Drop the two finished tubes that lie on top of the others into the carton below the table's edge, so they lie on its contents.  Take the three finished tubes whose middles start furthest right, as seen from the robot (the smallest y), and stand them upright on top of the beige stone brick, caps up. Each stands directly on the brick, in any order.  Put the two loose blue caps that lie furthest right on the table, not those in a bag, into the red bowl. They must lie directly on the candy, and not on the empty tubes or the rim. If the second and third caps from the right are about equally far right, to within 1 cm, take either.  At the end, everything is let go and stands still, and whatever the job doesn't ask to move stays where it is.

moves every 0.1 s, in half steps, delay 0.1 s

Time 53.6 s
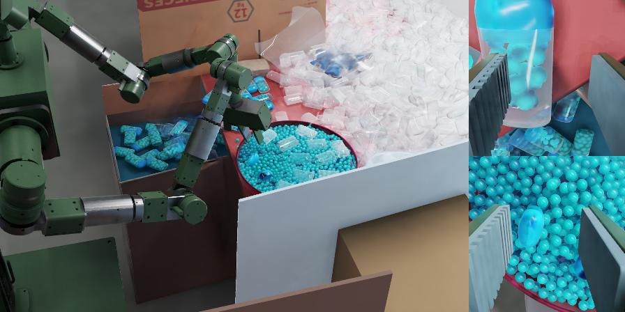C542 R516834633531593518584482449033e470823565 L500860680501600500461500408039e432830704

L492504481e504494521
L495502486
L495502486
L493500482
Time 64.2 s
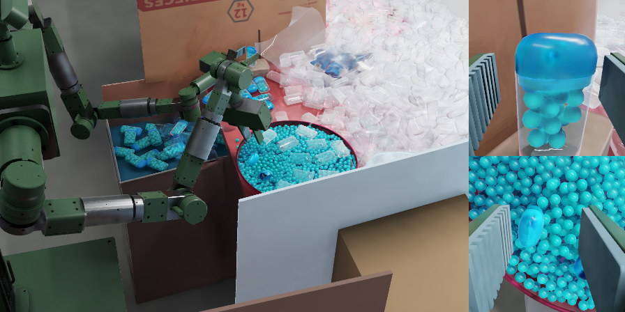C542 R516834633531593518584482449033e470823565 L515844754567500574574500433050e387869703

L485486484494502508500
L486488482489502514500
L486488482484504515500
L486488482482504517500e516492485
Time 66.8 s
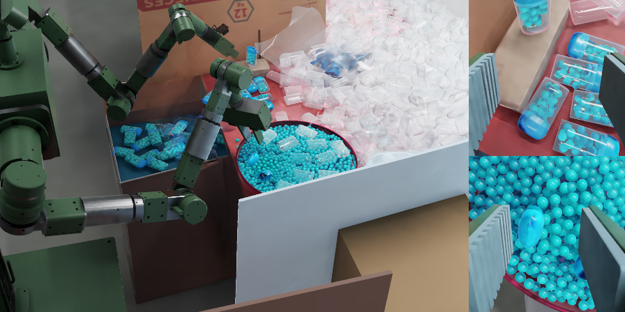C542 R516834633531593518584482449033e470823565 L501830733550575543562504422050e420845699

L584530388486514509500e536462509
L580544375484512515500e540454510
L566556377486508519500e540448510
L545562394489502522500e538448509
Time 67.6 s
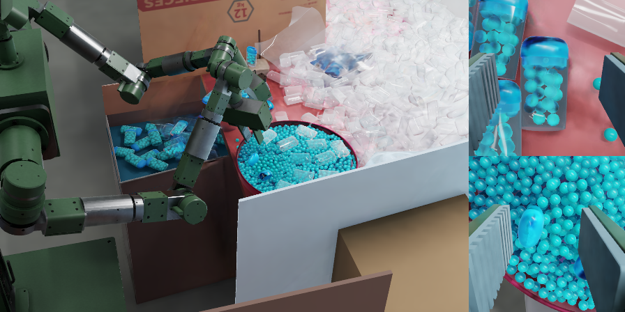C542 R516834633531593518584482449033e470823565 L522851693533591525558502418050e433829702

hold
hold
hold
hold
L501506498492502511488
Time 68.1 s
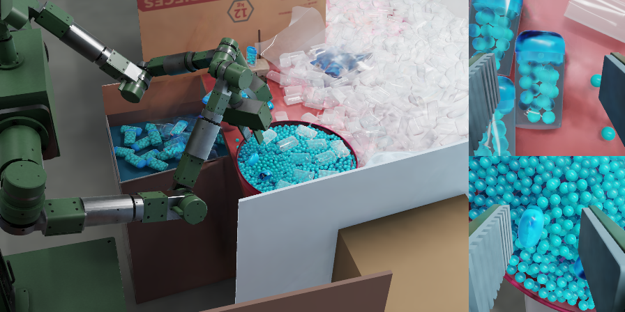C542 R516834633531593518584482449033e470823565 L522851692532591525558502419050e434827702

L501514496483502522488
L502514494480502527495
L503514492480502527500
L503510492480502523500e528438513
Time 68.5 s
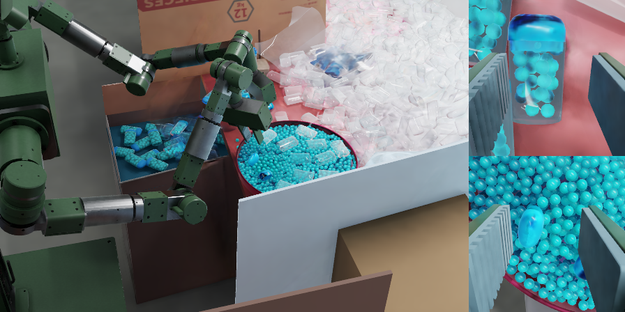C542 R516834633531593518584482449033e470823565 L522855692516598513557502418039e438819701

L503512492480502523500e526432515
L502514494487502518500
L500516497492500511500
L501520498496500505500
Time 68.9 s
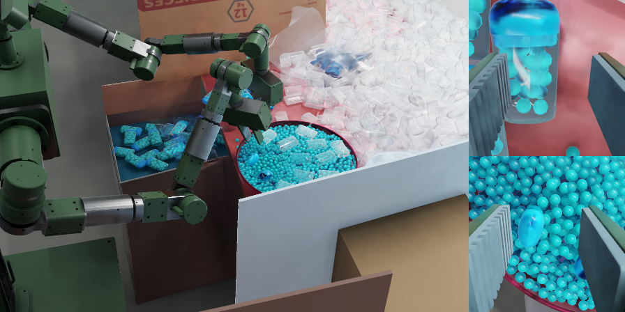C542 R516834633531593518584482449033e470823565 L523858691502600501556500417039e442808703

L500522500
L494514488
L490504477
L492502484e497508508
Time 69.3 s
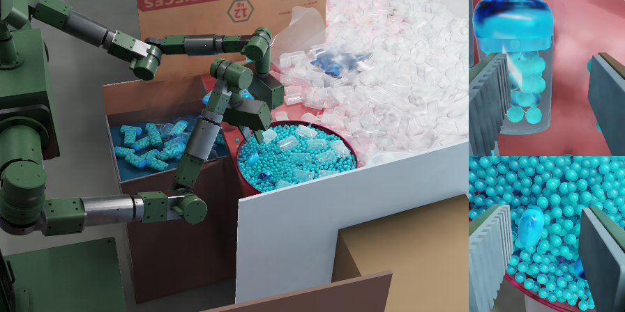C542 R516834633531593518584482449033e470823565 L523860689501600501556500417039e442807702

L490502483e497508510
L489502482
L492502484
L490502483
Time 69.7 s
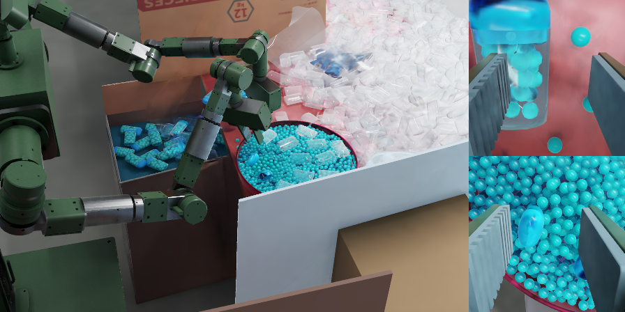C542 R516834633531593518584482449033e470823565 L521860685501600501556500417039e442809702

L490502483
L492502481
L494502488
L495492496e500496513
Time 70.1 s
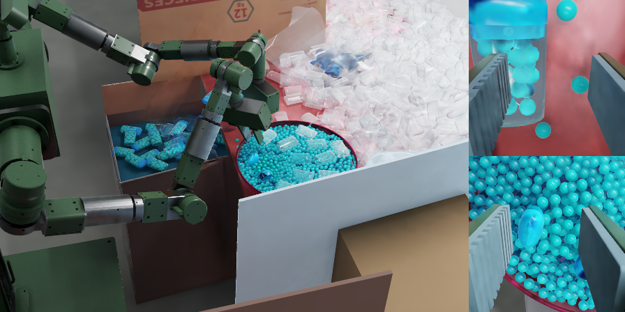C542 R516834633531593518584482449033e470823565 L520860682501600500556500417039e441811701

L497482500e504490518
L499480512500500500509
L497482520500500500509
L495484524
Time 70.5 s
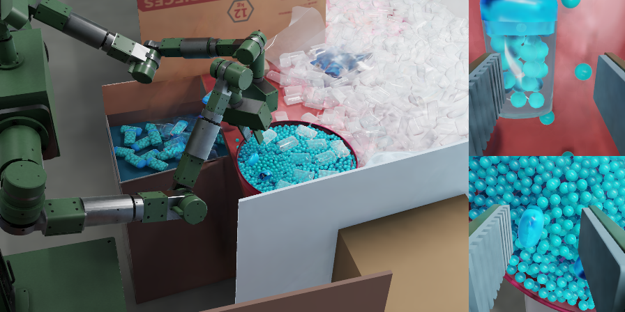C542 R516834633531593518584482449033e470823565 L518858683500600500556500417046e442810703

L496484522
L498490513
L500498503
hold
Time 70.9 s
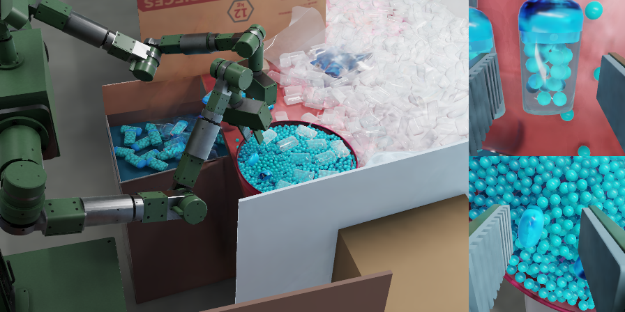C542 R516834633531593518584482449033e470823565 L518856686500600500556500417048e442810706

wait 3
L504510501500502500500
L512520501500504500500
L510526500
L507526500500502500500
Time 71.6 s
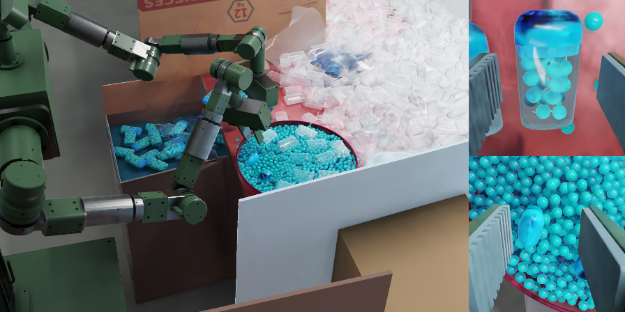C542 R516834633531593518584482449033e470823565 L519858687500600500554500416048e442810706

L503528500
L500528500
L500522500
L499514502
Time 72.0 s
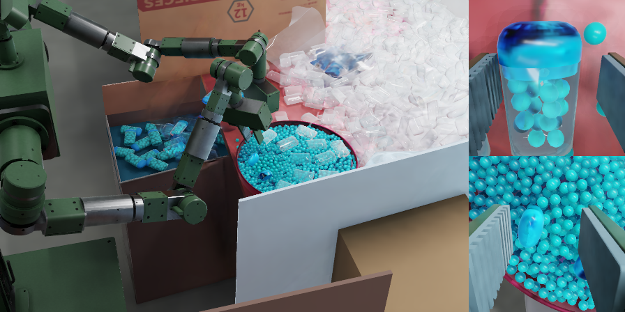C542 R516834633531593518584482449033e470823565 L520863686501600500554500416048e441811705

L500506500500500500462
L500504500500500500462
L500500500500500500474
L500500500500500500475
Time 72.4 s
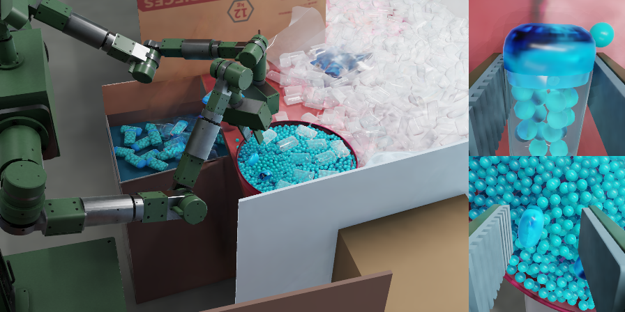C542 R516834633531593518584482449033e470823565 L520864686501600500554500416036e441811705

L500500500500500500475
L500488500
L500476500
L500474500e503490512
L500472500501500498490e502492514
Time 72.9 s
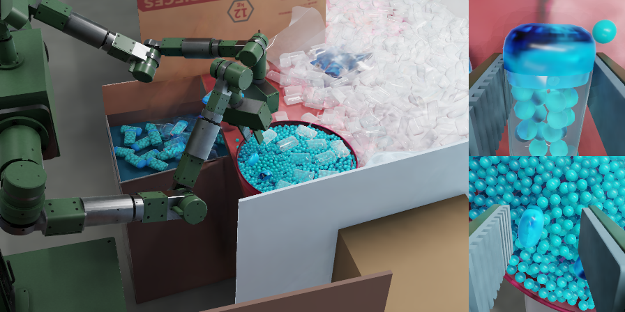C542 R516834633531593518584482449033e470823565 L520862686500600500553500415036e441811706

L496472505508498489490
L494474505516496479490
L491478506521496476490
L488482509524496475490
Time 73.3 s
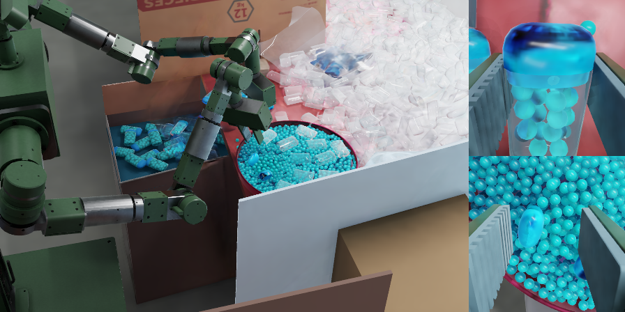C542 R516834633531593518584482449033e470823565 L519855687511599508555501417036e440815708

L490480507523496472490
L490480507523494472490
L488480509524494471490
L488478509524496471490
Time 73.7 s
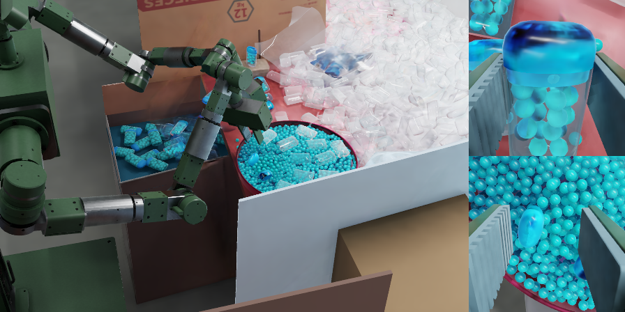C542 R516834633531593518584482449033e470823565 L517850688531591527559504419036e436824711

L490476507523496472490
L490476507523496472490
L490476507524494471490
L488476509526494472490
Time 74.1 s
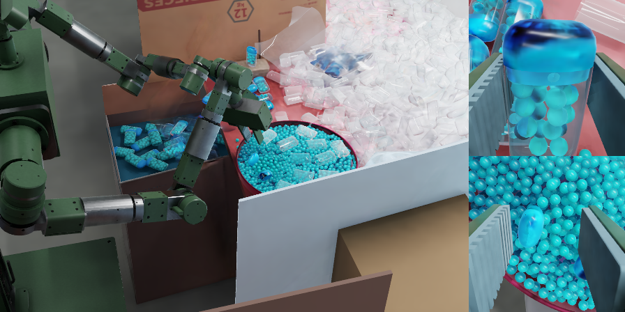C542 R516834633531593518584482449033e470823565 L515845690548576544563505423036e432830713

L488476509525496474490e478536486
L490474507524494471490e473544480
L492490501512496484490
hold
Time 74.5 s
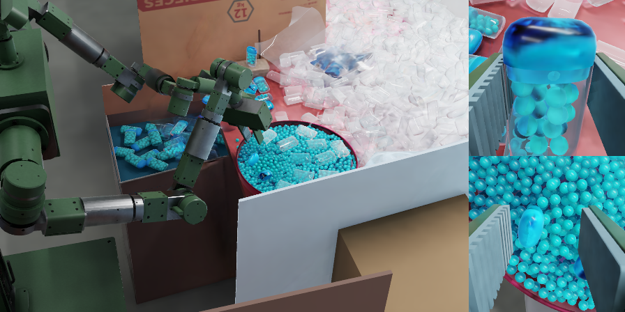C542 R516834633531593518584482449033e470823565 L513840692559557558567505426036e429835712

hold
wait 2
L503502500e497504500
L509504502495502494490e488516496
L518504503491502486490e475534494
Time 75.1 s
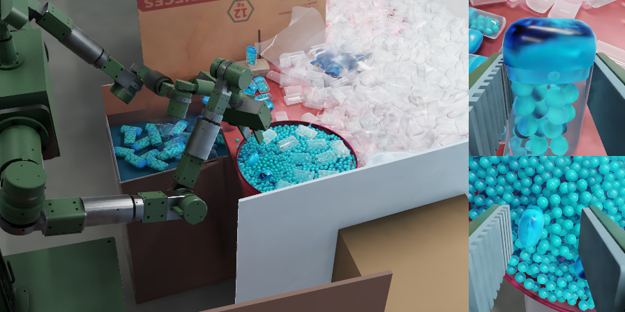C542 R516834633531593518584482449033e470823565 L513840692560556557567504426036e427837711

L521508508489502482490e462548487
L521506518488502476490e448560483
L518504536490498473490e437568480
L509504554496496472490e425570476
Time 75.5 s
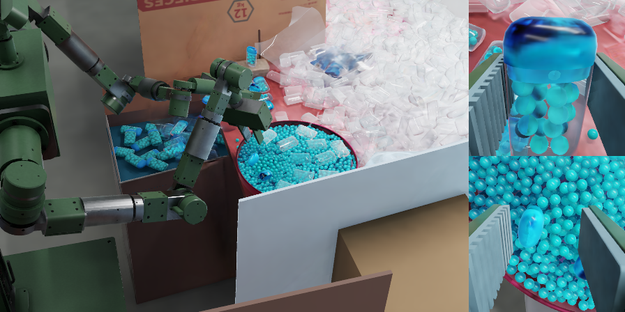C542 R516834633531593518584482449033e470823565 L518840695569549553565487425036e418847708

L496504575502492471490e415572473
L482504594506488472490e406570469
L463506605515488476490e401564468
L447508610522486481490e396558469
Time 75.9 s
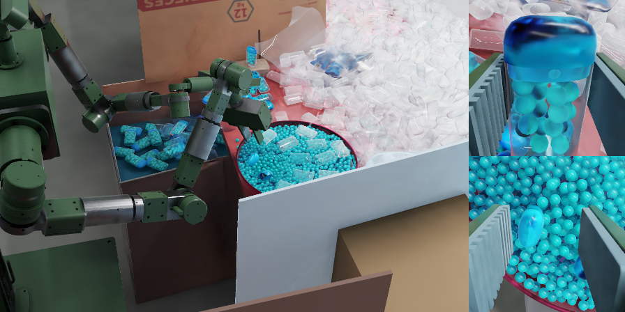C542 R516834633531593518584482449033e470823565 L517839713575531558566475429036e401862702

L438510606527486488490e400548467
L429510597532486494490e402538467
L426510585533488500490e407530470
L431512568530492503490e418522473
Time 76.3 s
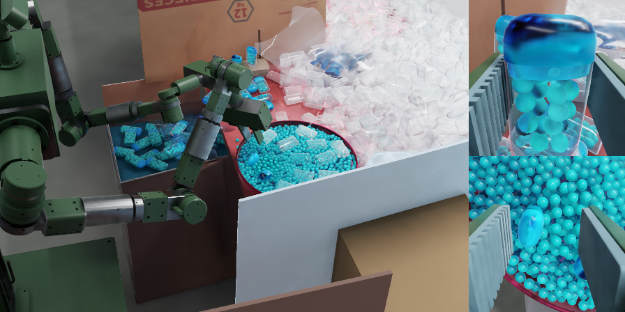C542 R516834633531593518584482449033e470823565 L503840735570511570571485431036e380872696

L441510551526494505490e431516478
L454510535521494506490e450510483
L474508518512498504490e470504490
L491504506e488502496
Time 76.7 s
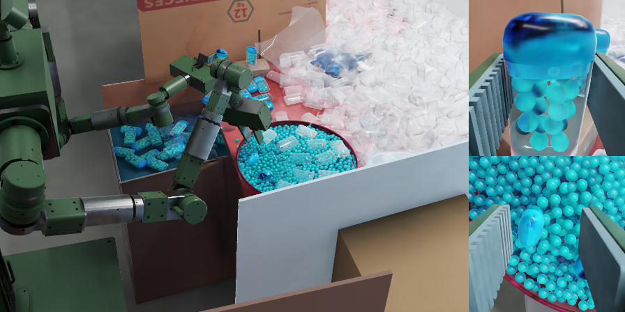C542 R516834633531593518584482449033e470823565 L492842744567500574574499433036e368875692

hold
hold
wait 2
L511500506
L520502510
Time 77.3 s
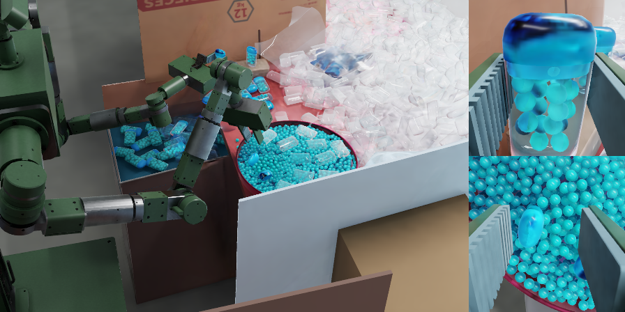C542 R516834633531593518584482449033e470823565 L492842745567500574574500433036e367875692

L523500512
L523500512e524498528
L523502512e523498532
L525502514
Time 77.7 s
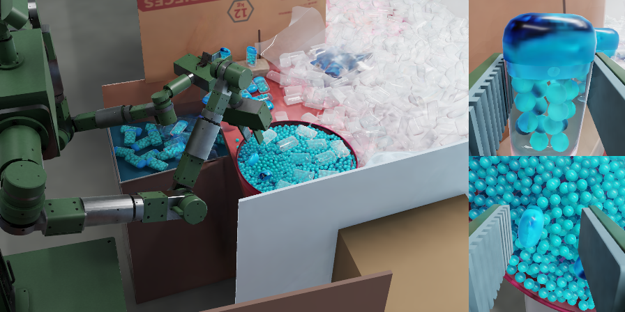C542 R516834633531593518584482449033e470823565 L496842748567500574574500433036e371874695

L523500512
L523500512
L523502512
L524502511
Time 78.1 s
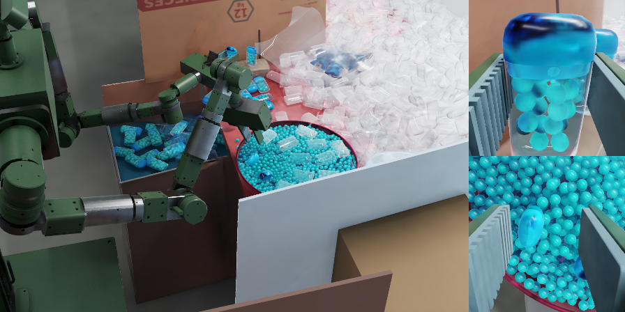C542 R516834633531593518584482449033e470823565 L501843750567500574574500433036e375873698

L523502512
L523502512
L518508509
L514514505
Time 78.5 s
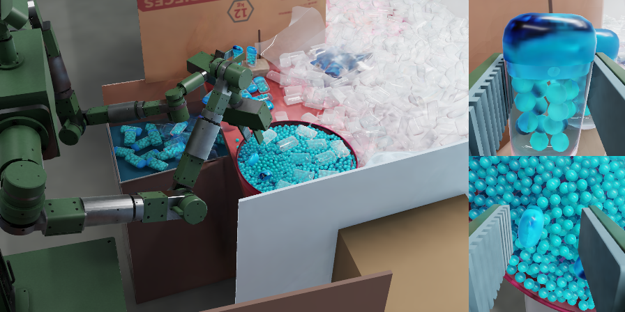C542 R516834633531593518584482449033e470823565 L506844752567500574574500433036e379872700

L506514505
L502510501
L500504500500500500515
L500500500500500500515
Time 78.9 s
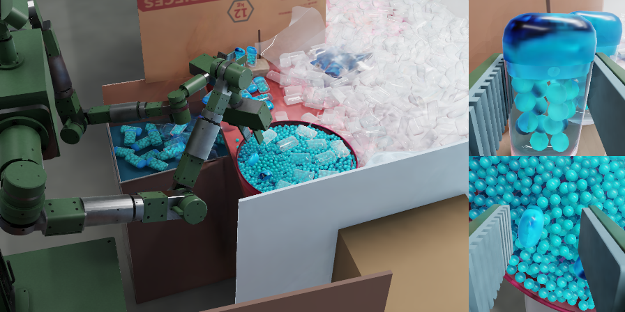C542 R516834633531593518584482449033e470823565 L507846753567500574574500433038e379872701

L500500500500500500509
hold
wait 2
L495494494
L488488486
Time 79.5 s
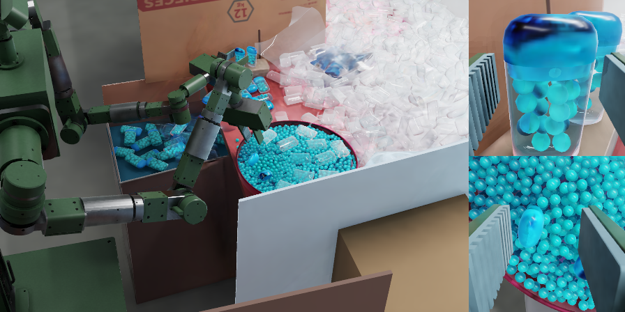C542 R516834633531593518584482449033e470823565 L507846753567500574574500433050e379872701

L486486485
L486486485499500502500e495502496
L487486488490500510500
L487486490482502517500
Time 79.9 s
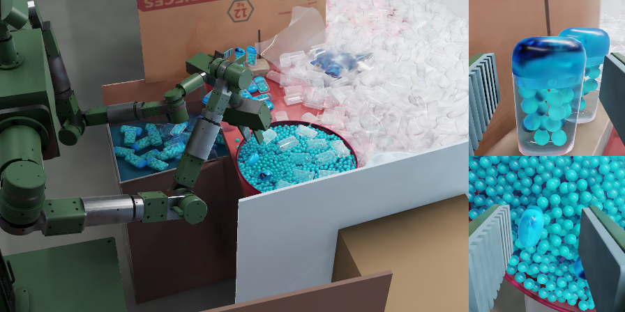C542 R516834633531593518584482449033e470823565 L505843750567502574574501433050e379872699

L487484490476504522500
L489484492474504525500e543482490
L490484490474506525500e554478508
L490480493476506525500
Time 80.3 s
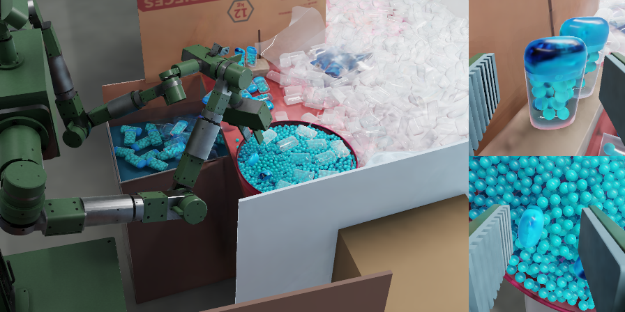C542 R516834633531593518584482449033e470823565 L502841748566527570572503431050e386869693

L489480494476504525500
L489482492475504526500e575460517
L495488494486502515500e545476527
L500492500
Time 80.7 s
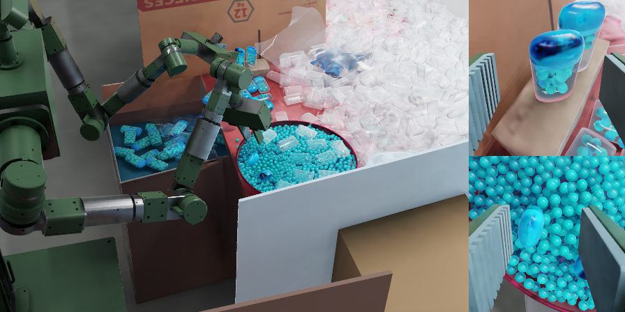C542 R516834633531593518584482449033e470823565 L499837747562550561569503428050e398863694

hold
hold
hold
L512508484493502502500e508494499
L541528443481506508500e532478497
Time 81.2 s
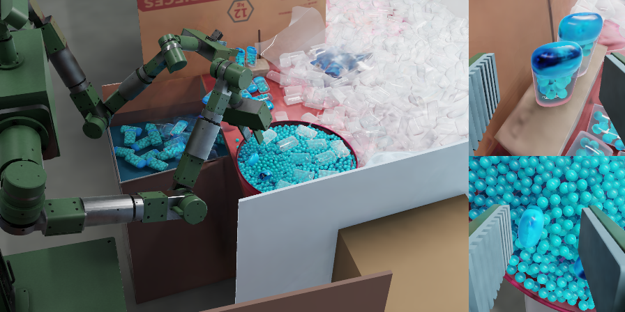C542 R516834633531593518584482449033e470823565 L500837746561551560569503428050e401861695

L565546391470510517500e558460493
L570552350461514528500e577440491
L556546337462512537500e584428488
L530530344468508539500e582422487
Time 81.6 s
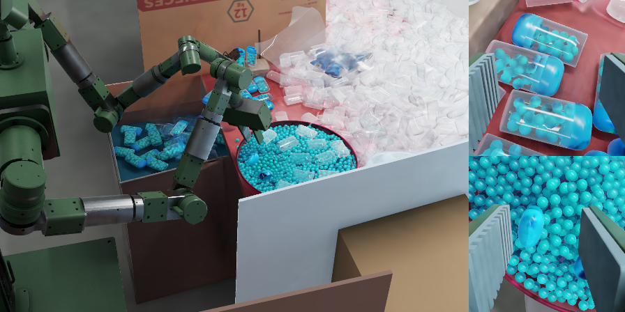C542 R516834633531593518584482449033e470823565 L512847721554573541564496423050e412853694

L504516368477506540500e570424487
L489504404486502535500e553436490
L489496444493500520500e530460493
L496496482500500507500e512484497
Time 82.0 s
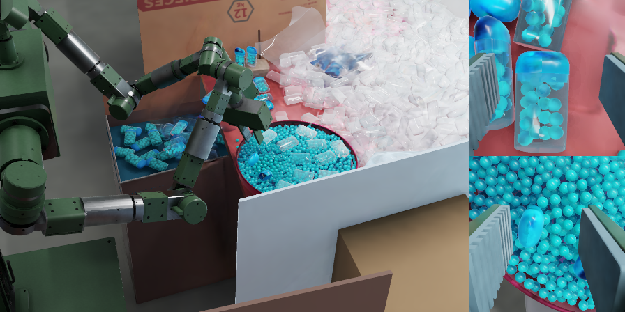C542 R516834633531593518584482449033e470823565 L513851696533591527562500422050e426839692

L501496496
hold
hold
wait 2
L498508499489500512488
